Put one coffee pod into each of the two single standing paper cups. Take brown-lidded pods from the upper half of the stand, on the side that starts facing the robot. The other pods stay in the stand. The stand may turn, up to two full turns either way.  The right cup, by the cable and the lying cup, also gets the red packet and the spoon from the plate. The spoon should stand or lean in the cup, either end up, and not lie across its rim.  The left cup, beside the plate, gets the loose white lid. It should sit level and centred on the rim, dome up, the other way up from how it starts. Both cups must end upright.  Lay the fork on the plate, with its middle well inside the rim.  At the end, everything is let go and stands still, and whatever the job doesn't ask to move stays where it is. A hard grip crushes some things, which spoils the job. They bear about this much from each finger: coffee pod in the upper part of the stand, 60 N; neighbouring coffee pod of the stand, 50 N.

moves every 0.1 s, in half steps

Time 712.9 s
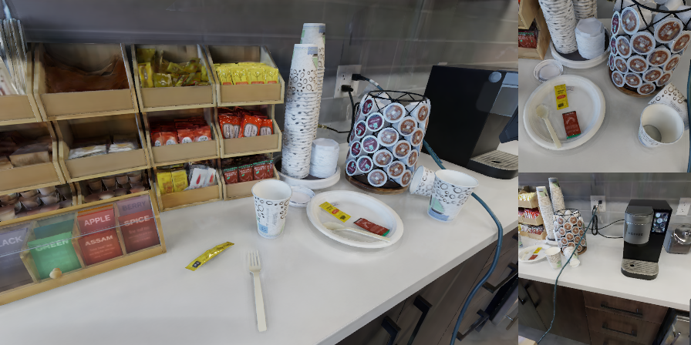C526 R603534347466561572590499543074

R497490529515498507500
R495480559528494513500
R495482556528494513500
R501492561529494512492
R501496564531494513492
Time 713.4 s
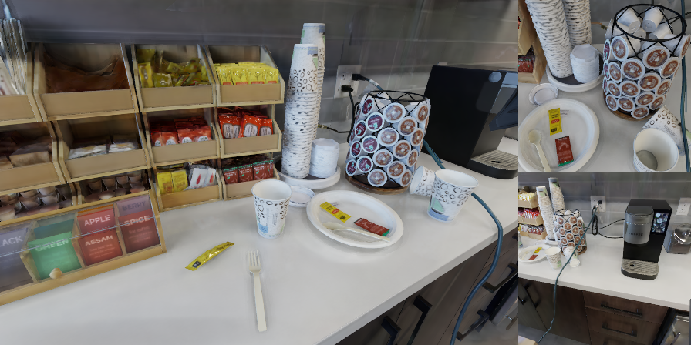C526 R604532356463549579590499543066

R507502572535494514493
R512502576535496514500
R508498575538494514493
R505494575538492514500
R505500575535492514494
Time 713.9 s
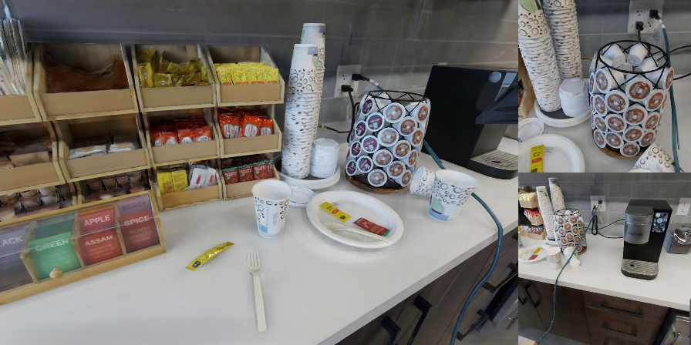C526 R607533370460528587591498542056

R506506573534494513500
R504508569531494513495
R504506566531494513500
R505504565531494513494
R508504562531494516500
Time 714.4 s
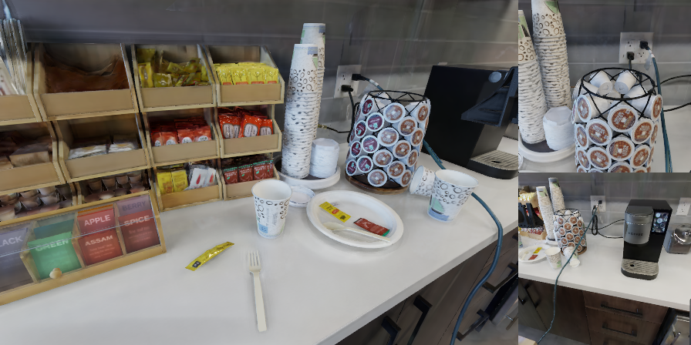C526 R610535385458509590591496542048

R508512559527496515494
R509520557524496515500
R503524555518496513495
R498524548515496510500
R495522540511498509500
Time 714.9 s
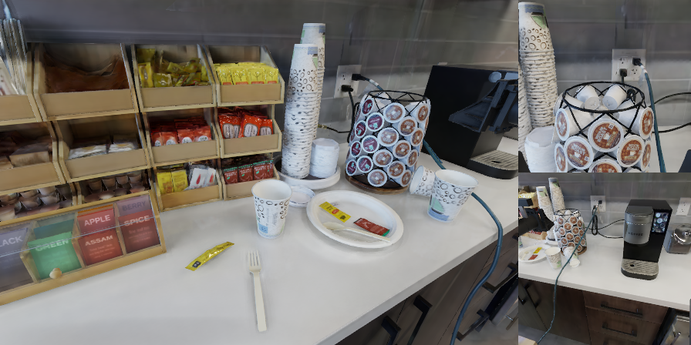C526 R612540397458496591591497542042

R494512535509498508500
R496502523508498506500
R493496520506498505500
R492496519505498504500
R489502522
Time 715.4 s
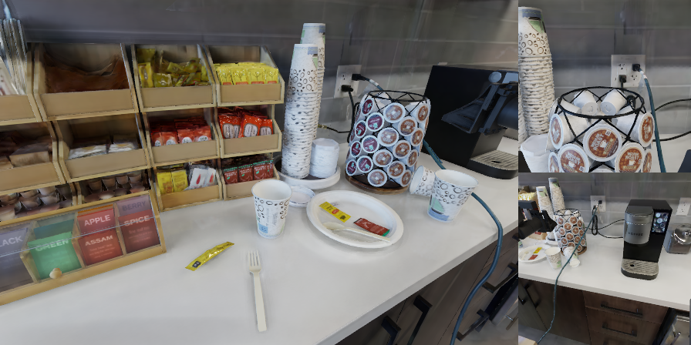C526 R611540401458491590591497542041

R488510521
R489516519
R489518519
R488516514
R488514511
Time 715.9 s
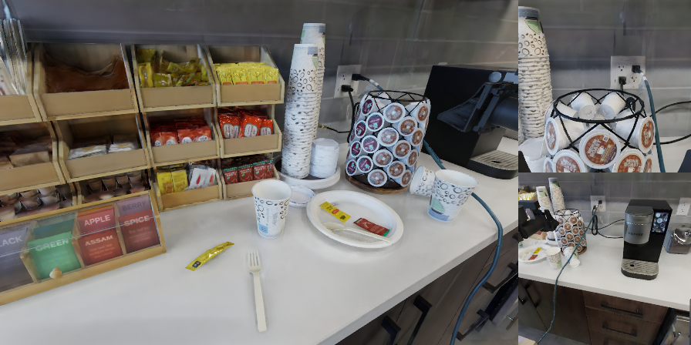C526 R611540404458491590591497542041

R490512505
R492512506
R493514505
R493514505
R493512505
R496508505
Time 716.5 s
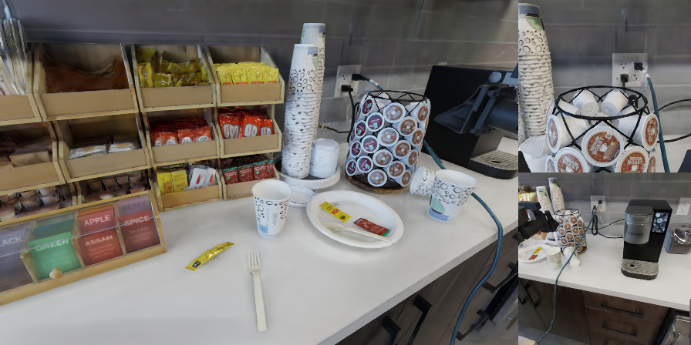C526 R609542404457491590590498543041

R499502502
hold
hold
hold
R496500515502500501515
R488500529500502500515
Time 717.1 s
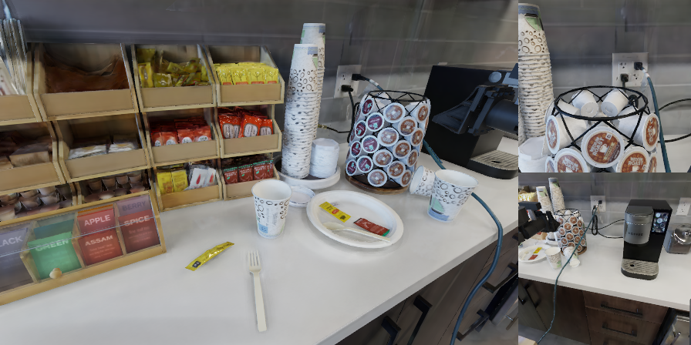C526 R609542406457491590590498543053

R488500529500502500508
R485502527498500499505
R488506521498500499506
R491510523
R490514521
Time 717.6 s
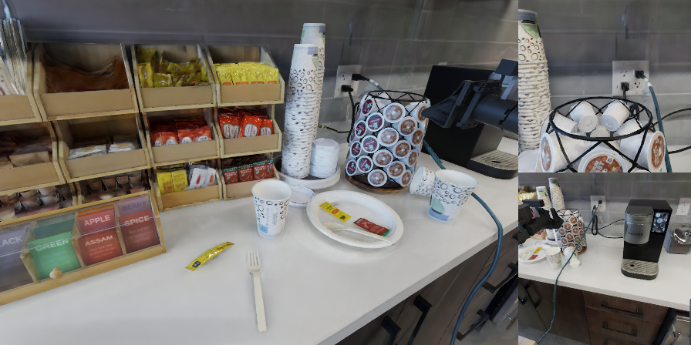C526 R606540411458488590590498543064

R491516516494500498500
R493514515494500498500
R493516515494500498500
R493518515494500498500
R493522515493500496500
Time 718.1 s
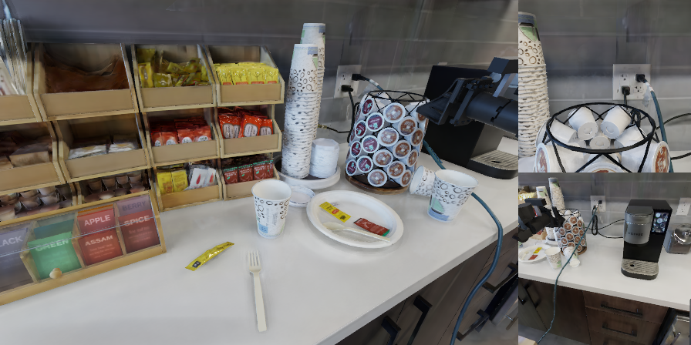C526 R605539414457487590590498543064

R495522509493500496500
R498522506493500496500
R500520503493500496500
R502520501493500496500
R502520501493500496500
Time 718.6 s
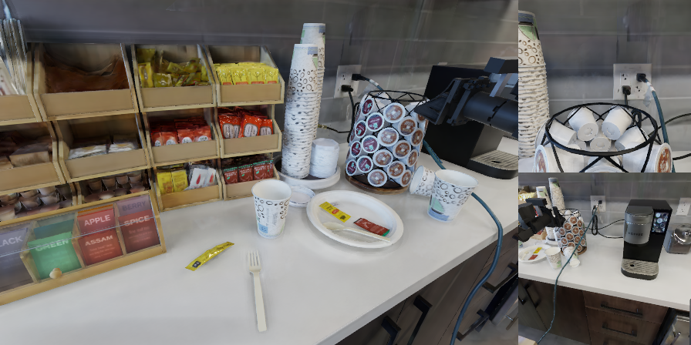C526 R604539415457487590590498543064

R502522501493500496500
R502518501494500498500
R502514501
R500508500
hold
